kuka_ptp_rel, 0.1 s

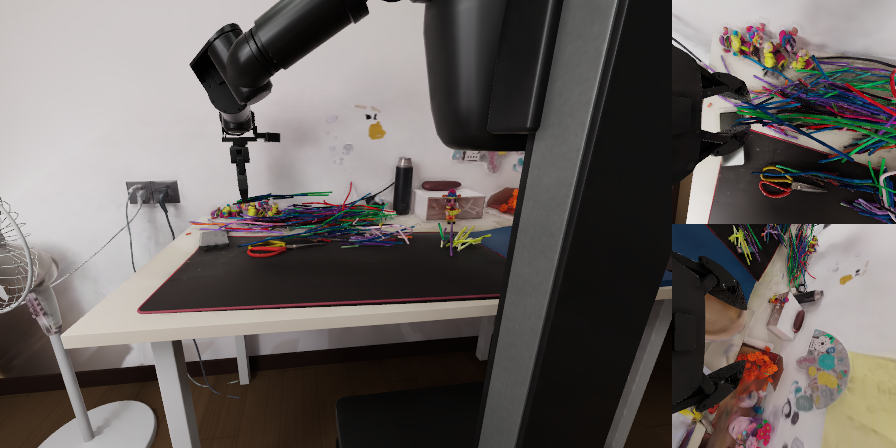R joints 32 -9 -59 -140 -1 42 77, 274 -446 238, 75 29 -59, 39 -92 4, 92. L joints -37 57 -29 -63 -28 6 -89, 440 545 98, -7 -3 -100, -97 -21 8, 44. Camera -512 370 291, 95 -12 -29, -13 -99 0

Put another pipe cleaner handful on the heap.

L: PTP_REL {A1 -0.25, A2 -1.01, A3 -0.64, A4 2.48, A5 -0.43, A6 -1.07, A7 1.55}
L: GRIP(0.0)
